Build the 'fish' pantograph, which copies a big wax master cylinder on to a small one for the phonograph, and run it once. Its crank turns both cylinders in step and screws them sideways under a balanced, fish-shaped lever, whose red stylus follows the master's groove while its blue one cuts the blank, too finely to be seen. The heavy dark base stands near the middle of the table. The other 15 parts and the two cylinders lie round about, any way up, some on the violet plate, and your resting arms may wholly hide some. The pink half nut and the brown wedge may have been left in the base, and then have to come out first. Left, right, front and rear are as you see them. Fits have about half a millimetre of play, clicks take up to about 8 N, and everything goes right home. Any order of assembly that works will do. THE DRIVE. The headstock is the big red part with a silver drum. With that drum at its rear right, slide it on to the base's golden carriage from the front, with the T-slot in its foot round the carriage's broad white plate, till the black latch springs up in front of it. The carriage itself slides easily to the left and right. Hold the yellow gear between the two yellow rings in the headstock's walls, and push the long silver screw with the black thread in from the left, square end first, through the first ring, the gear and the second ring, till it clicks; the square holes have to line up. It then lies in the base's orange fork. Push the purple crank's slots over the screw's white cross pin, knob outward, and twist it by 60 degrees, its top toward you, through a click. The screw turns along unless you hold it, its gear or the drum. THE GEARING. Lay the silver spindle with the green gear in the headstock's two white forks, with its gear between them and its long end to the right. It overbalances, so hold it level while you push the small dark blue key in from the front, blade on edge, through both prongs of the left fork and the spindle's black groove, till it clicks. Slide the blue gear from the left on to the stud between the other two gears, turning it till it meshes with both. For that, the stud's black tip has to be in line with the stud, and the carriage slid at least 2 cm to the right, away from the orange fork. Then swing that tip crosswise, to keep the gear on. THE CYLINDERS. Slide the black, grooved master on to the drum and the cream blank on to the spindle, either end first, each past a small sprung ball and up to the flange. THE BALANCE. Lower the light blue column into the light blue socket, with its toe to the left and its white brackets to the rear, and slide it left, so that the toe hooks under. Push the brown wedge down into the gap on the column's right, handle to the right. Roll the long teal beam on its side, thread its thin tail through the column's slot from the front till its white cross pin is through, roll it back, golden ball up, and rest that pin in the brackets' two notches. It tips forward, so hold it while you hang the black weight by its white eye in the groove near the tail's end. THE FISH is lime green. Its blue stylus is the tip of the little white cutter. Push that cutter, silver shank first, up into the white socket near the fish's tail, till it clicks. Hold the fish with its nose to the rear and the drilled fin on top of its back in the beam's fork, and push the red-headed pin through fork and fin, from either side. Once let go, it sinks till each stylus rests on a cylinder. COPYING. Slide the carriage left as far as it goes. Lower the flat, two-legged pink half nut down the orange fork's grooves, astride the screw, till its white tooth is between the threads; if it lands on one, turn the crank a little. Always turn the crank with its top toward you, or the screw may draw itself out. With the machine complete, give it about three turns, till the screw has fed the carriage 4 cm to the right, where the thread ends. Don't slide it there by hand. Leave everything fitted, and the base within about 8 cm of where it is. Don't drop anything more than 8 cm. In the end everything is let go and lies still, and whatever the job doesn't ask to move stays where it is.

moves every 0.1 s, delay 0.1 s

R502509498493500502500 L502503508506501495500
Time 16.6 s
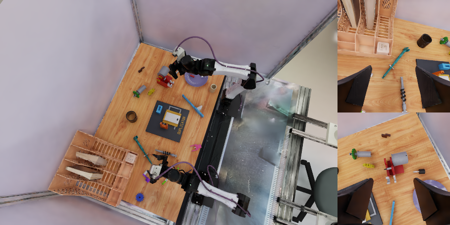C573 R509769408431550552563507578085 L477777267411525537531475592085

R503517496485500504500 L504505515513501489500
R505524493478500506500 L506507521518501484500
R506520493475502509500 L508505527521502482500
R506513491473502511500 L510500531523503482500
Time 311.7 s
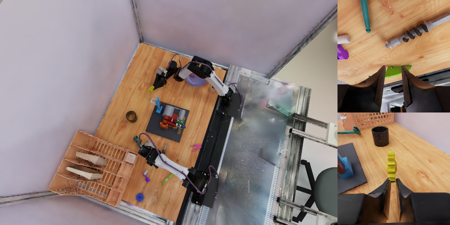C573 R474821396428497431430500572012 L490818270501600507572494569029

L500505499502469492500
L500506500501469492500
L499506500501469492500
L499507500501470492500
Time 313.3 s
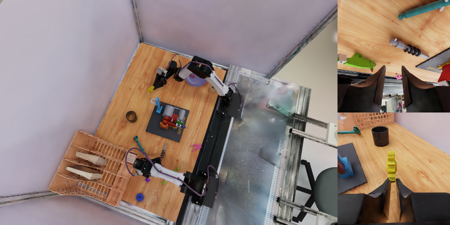C573 R474821396428497431430500572012 L490819269507599514467489594029

L499509499502469494500
L498509499502469493500
L498508499502469493500
L497508498502469493500
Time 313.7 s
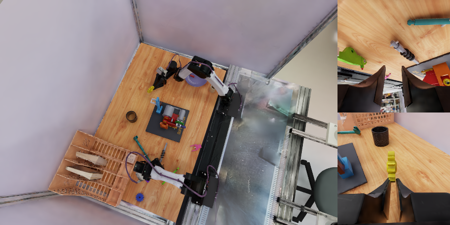C573 R474821396428497431430500572012 L489820269508598517442491581029

L498509497502469493500
L498509497502470493500
L497509497502470493500
L497508497502472493500
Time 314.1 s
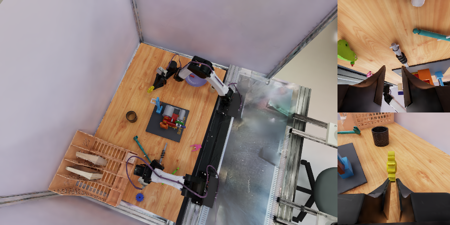C573 R474821396428497431430500572012 L488821268508598519422494562029

L497508496502474494500
L499508496502477494500
L499508496502480495500
L500508497502486496500
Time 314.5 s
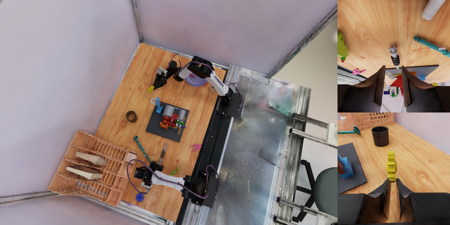C573 R474821396428497431430500572012 L487822267507597521410498543029

L501507498502491497500
L502507498502494498500
L503507498501496498500
L504507497501497498500
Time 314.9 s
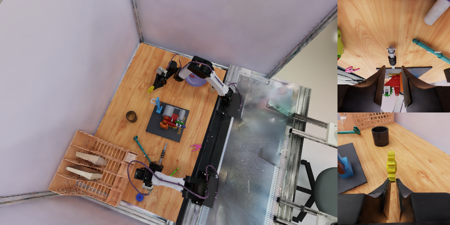C573 R474821396428497431430500572012 L486822267507597522406498535029

L504507497501498498500
L503506497
L502503499
hold
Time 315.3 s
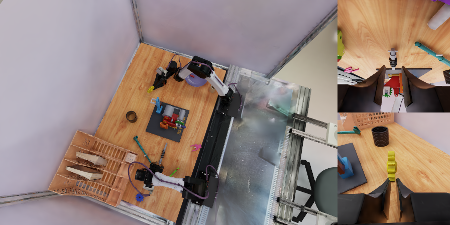C573 R474821396428497431430500572012 L487823266508597523406500533029

hold
hold
hold
hold
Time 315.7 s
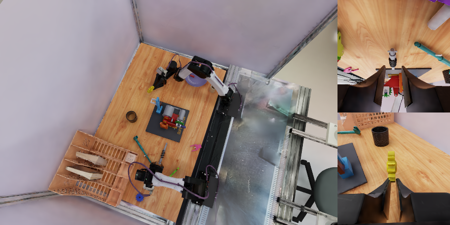C573 R474821396428497431430500572012 L486823267507597524406499533029

L502509504
L503516507
L503519509
L501519511
L500517511
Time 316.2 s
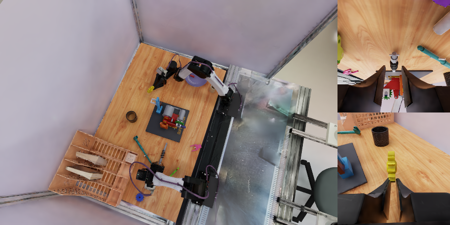C573 R474821396428497431430500572012 L488826267507597524405499532029

L500517509500500499500
L501515507
L501515507
L502515507
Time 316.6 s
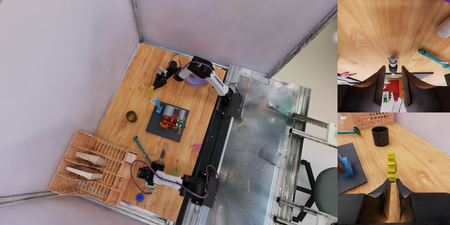C573 R474821396428497431430500572012 L488829269506597524405498532029

L503515507
L503515507
L502512505
L502509504
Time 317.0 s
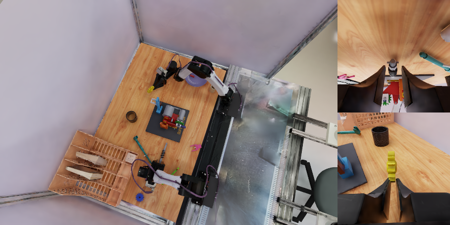C573 R474821396428497431430500572012 L488832270506597524405498532029

L502508503
L503507503
L503507503
L504507503
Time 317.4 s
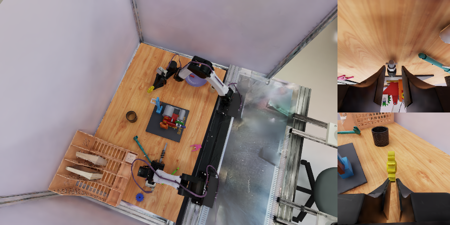C573 R474821396428497431430500572012 L487832271506597524405498531029

L503506502
L502504501
hold
hold
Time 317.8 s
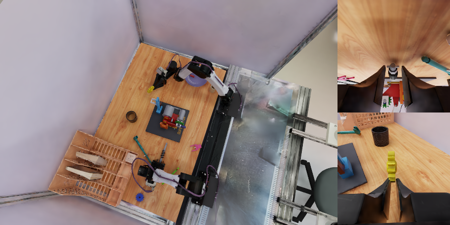C573 R474821396428497431430500572012 L488834271508597524405500532029

hold
hold
L500500500500500500472
L500500500500500500472
L500500500500500500482
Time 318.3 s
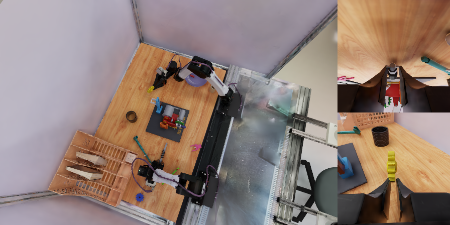C573 R474821396428497431430500572012 L488834271508597524405500532018

L500500500500500500486
L500500500500500500486
L500500500500500500486
L500493500
L500486500
L500473500
L500460500
L496461501
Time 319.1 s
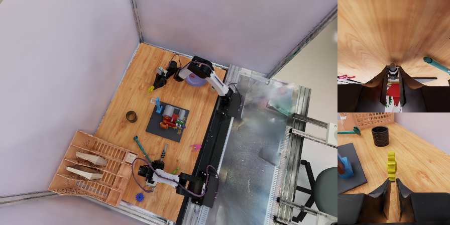C573 R474821396428497431430500572012 L489833271510597523405502532016

L494467501501500504490
L497478501
L499485500
L497486500
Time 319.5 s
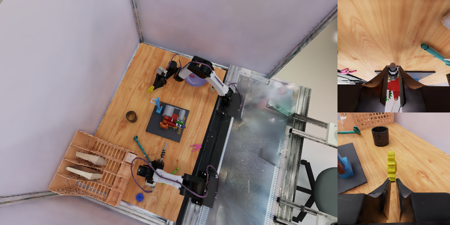C573 R474821396428497431430500572012 L489827271509597523405502532016

L496486501
L495486501
L494488501
L496494501
